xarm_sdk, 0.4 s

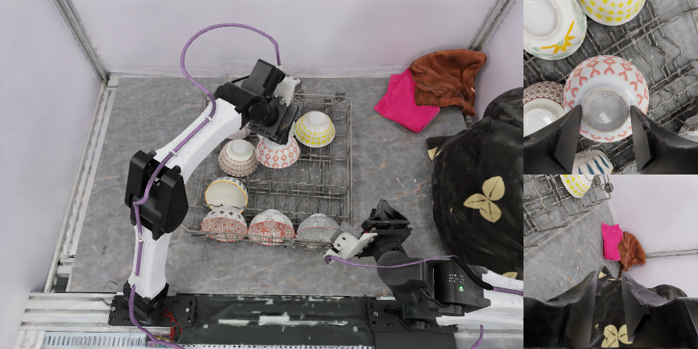R 180 -199 233, 94 28 -22, 30 -31 90, 29. L 415 13 162, 38 -42 -82, -58 -80 14, 50. Camera -143 26 978, 48 2 -88, 2 -100 -2
right.set_servo_cartesian([179.9, -198.8, 232.9, 103.6, -22.2, 101.4])
right.set_gripper_position(288)
left.set_servo_cartesian([414.7, 12.8, 161.5, 170.0, -33.4, -30.5])
left.set_gripper_position(502)

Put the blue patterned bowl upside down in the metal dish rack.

right.set_servo_cartesian([178.6, -201.1, 217.9, 105.9, -19.4, 99.9])
right.set_gripper_position(281)
left.set_servo_cartesian([426.1, 8.6, 155.1, 170.8, -36.0, -29.6])
left.set_gripper_position(142)
